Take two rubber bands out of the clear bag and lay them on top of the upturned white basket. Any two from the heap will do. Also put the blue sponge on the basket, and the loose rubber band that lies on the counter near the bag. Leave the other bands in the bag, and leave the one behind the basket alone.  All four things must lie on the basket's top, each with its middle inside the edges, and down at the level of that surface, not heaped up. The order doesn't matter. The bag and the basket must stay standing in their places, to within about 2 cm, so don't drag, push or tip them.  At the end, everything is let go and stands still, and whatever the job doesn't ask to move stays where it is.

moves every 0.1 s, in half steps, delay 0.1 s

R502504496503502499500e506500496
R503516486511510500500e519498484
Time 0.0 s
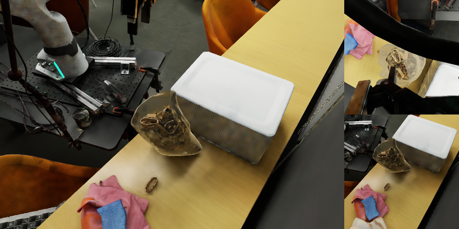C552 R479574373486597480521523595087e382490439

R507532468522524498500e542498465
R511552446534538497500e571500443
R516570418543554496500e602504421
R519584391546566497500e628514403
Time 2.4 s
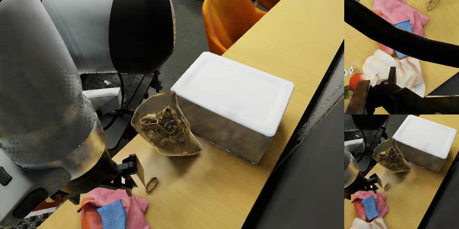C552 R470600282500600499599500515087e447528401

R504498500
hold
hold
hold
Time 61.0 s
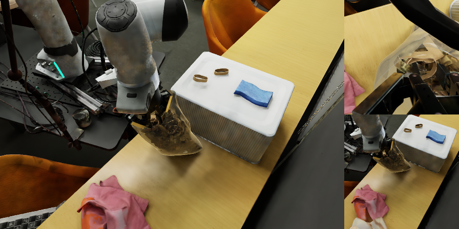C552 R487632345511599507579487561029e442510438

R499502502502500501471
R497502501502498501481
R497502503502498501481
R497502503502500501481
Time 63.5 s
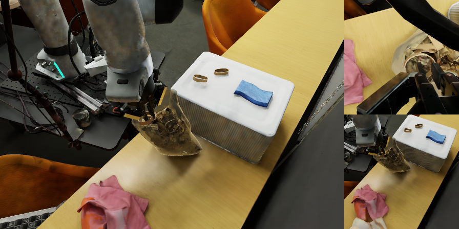C552 R483619343509599507578489562018e438507441

R507400503
R509398504
R528396516
R547394528
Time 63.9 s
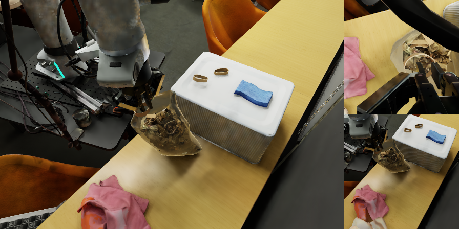C552 R483609342510599507578488562018e434504443

R581396550
R606398567
R625420579
R634438585
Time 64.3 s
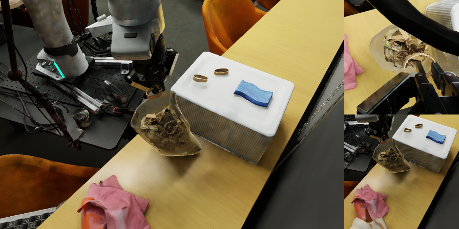C552 R493598349512599508577486562018e432503447

R638476585
R640506585
R639538583497506501490
R635560572496506500490
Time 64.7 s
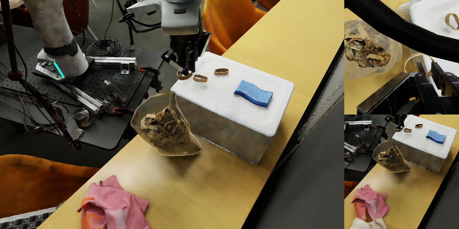C552 R513597364511599510577485563018e435506451

R629582559494506500490
R627596550494506500490
R610600538494508500490
R598600529494508500490
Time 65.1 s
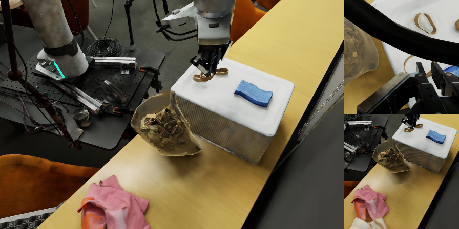C552 R530611376511599511576485563018e443513453

R573580513492506499490
R554560500492506499490
R537538494493506497490
R532522491495506496490
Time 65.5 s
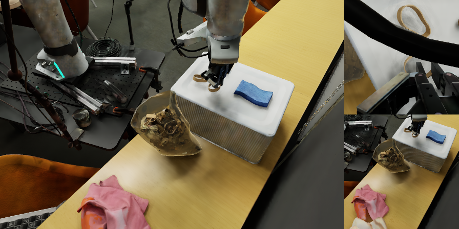C552 R537627380509599509577487562018e451522454

R529504492496506494490
R528492494496504494490
R526492495497504497490
R523492496495504496490
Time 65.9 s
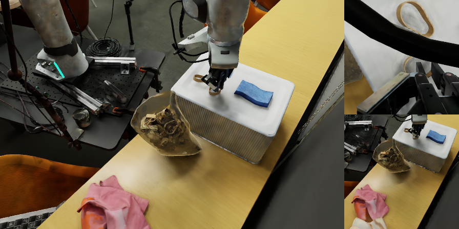C552 R538630379509599509578487562018e453524454

R523492496495504496490
R523492496495504496490
R523494496497504497524
R516494498498502499524
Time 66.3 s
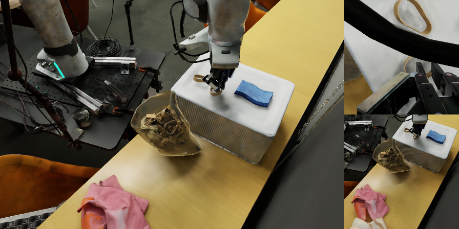C552 R539629379510599508578487561018e453524454

R510494497498502499524
R503496499500500500517
R498496499500500500507
R496498500
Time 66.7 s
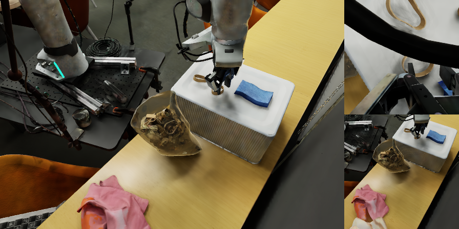C552 R541629379511599507578487561042e454525454

R496498500
R496498500
R497498501
R497498501
R497498501
R497498501
R497498501
R497498503
R497498503
R497476503
R496454505
R497412512
R496378524
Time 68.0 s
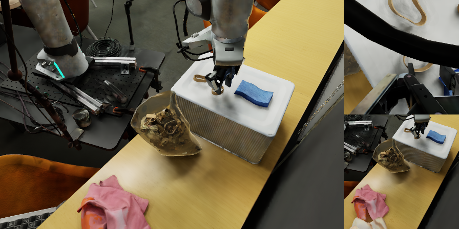C552 R541626377512599506578487561042e453524455

R497358540504500502540
R497352550506500500540
R496380552506500500540
R493408549506500502534
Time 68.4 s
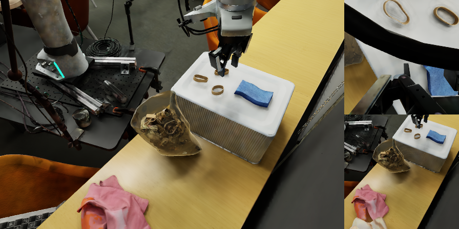C552 R542607380512599505578487561057e448519457

R492448536505500504525
R490476524503500503516
R492490514502500505507
R492496510
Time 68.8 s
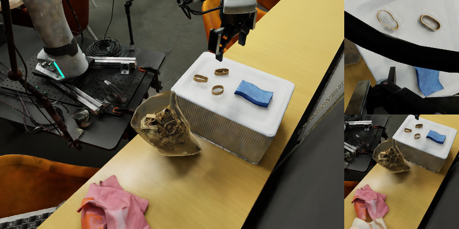C552 R542599384513599507578486561088e443515457

R492496510
R492494510
R496494509
R499494508
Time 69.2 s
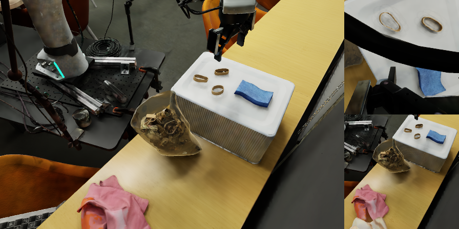C552 R541599385511599507578487561087e443515457

R501494507
R500496504
hold
hold
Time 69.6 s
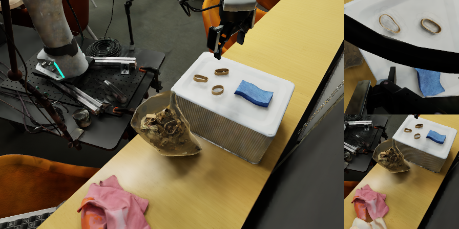C552 R541598385510599507578487561087e443514457

hold
hold
hold
hold
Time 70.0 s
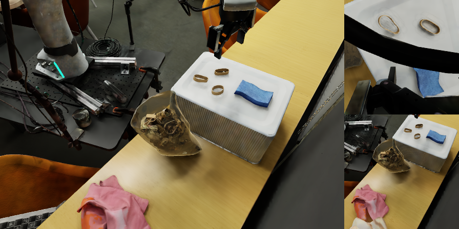C552 R541598386511599508578487561087e443514457

hold
hold
hold
hold
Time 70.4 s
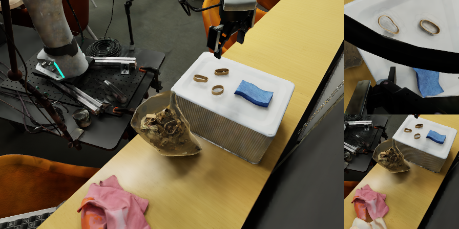C552 R541598386511599508578487561087e443514457

hold
hold
hold
hold
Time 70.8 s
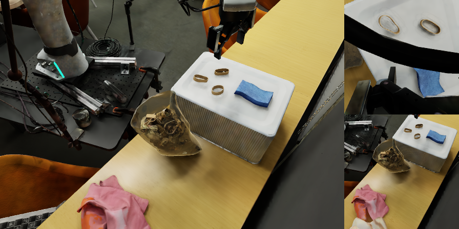C552 R541598386510599508578487561087e443514457

hold
hold
hold
hold
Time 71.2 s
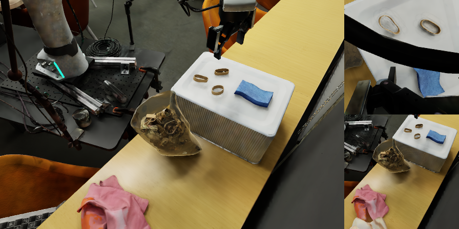C552 R541598386510599508578487561087e443514457

done
